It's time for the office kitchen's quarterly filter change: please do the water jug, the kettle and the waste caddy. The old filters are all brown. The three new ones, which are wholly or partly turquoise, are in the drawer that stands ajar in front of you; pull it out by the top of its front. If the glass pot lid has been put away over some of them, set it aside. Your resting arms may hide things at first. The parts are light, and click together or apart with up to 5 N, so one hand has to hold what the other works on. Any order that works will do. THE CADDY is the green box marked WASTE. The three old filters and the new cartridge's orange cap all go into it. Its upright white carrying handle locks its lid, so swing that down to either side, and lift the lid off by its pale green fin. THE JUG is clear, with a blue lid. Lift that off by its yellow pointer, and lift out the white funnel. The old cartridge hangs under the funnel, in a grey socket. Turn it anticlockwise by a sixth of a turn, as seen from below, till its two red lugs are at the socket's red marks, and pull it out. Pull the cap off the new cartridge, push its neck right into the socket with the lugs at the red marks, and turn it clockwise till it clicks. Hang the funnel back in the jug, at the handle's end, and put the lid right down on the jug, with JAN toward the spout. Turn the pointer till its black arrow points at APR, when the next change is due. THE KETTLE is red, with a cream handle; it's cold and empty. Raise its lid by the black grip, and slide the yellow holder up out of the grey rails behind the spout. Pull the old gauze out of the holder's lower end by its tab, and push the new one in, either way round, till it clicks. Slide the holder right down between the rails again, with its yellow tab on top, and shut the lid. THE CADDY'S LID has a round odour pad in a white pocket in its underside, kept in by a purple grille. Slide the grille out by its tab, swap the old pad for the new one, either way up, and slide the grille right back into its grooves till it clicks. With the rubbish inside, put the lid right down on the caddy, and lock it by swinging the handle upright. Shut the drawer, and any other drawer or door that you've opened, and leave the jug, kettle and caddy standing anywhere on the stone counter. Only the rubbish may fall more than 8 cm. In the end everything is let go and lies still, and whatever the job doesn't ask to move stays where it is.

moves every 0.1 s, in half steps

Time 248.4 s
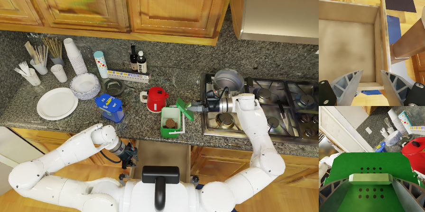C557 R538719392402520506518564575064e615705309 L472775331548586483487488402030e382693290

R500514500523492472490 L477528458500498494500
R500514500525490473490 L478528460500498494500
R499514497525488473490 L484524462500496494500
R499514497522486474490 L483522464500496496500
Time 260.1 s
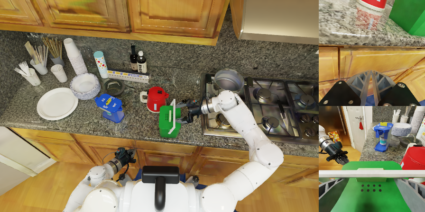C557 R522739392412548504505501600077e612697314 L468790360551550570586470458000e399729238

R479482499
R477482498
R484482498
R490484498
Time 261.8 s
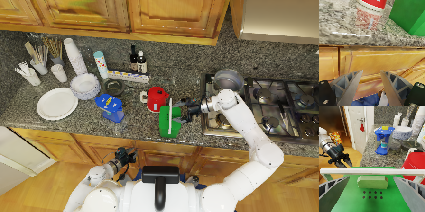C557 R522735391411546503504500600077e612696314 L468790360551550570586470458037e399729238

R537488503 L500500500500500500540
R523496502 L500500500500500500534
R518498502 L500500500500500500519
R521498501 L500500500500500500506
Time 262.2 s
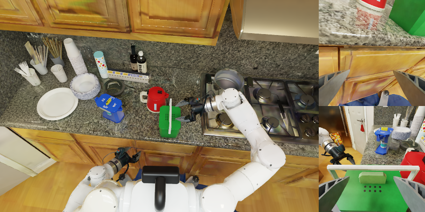C557 R526733391411546503504500600077e613696313 L468790360551550570586470458077e399729238

R525496503
R523496502
R518496502
R518498502
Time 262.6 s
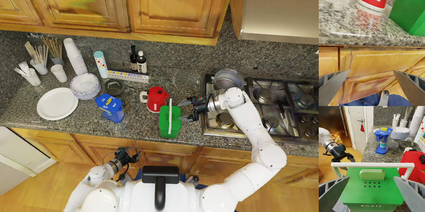C557 R529731391411546503504500600077e613695312 L468790360551550570586470458077e399729238

R518498502
R519498501
R512500502
R508502503
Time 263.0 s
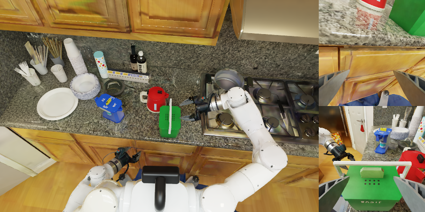C557 R531731391411546504504500600077e614695311 L468790360551550570586470458077e399729238

R506504502
R504504501
R504504501
R504504500
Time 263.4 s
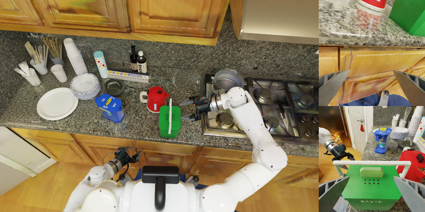C557 R531731391411546504504500600077e614695311 L468790360551550570586470458077e399729238

R503504499
hold
hold
hold
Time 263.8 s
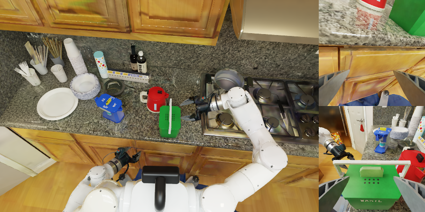C557 R532731391412546504504500600077e614695311 L468790360551550570586470458077e399729238

hold
hold
hold
hold
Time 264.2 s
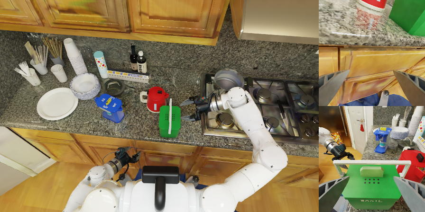C557 R532731391412546504504500600077e614695311 L468790360551550570586470458077e399729238

done
